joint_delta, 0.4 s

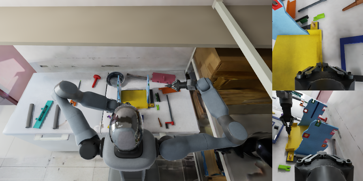R joints 68 10 -98 92 52 12 -59, 504 -273 241, 35 76 -55, 89 -10 44, 0. L joints 120 60 -63 -123 -71 12 -10, 412 -10 22, 34 -52 -79, -92 -1 -39, 5. Camera -174 -43 1177, 56 1 -83, 1 -100 -1

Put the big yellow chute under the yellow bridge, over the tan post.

R507498501524440528492534 L493494502495502501504511
